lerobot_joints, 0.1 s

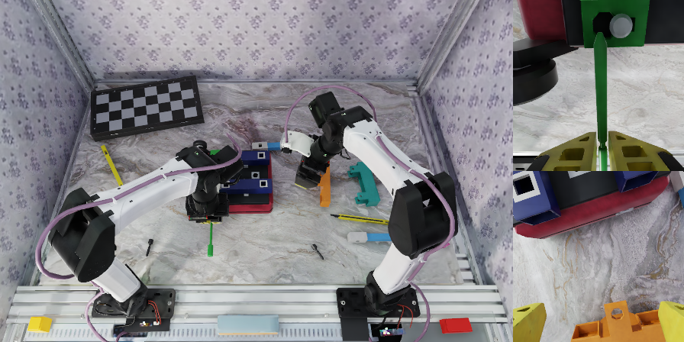R joints 21 98 81 -60 -17 -50, 318 -127 136, 10 35 -93, 96 -28 -1, 76. L joints -45 91 69 -69 3 -45, 185 113 100, -6 0 -100, 2 -100 0, 5. Camera -170 -2 953, 50 0 -86, 0 -100 0
{"right_j1.pos": 21.4, "right_j2.pos": 98.0, "right_j3.pos": 81.3, "right_j4.pos": -60.3, "right_j5.pos": -17.2, "right_j6.pos": -50.4, "right_grip.pos": 81, "left_j1.pos": -45.4, "left_j2.pos": 91.3, "left_j3.pos": 68.8, "left_j4.pos": -69.1, "left_j5.pos": 2.9, "left_j6.pos": -45.1, "left_grip.pos": 5}

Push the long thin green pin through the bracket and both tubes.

{"right_j1.pos": 25.0, "right_j2.pos": 106.9, "right_j3.pos": 87.8, "right_j4.pos": -59.1, "right_j5.pos": -22.2, "right_j6.pos": -62.5, "right_grip.pos": 82, "left_j1.pos": -45.4, "left_j2.pos": 91.3, "left_j3.pos": 68.8, "left_j4.pos": -69.1, "left_j5.pos": 2.9, "left_j6.pos": -45.1, "left_grip.pos": 0}
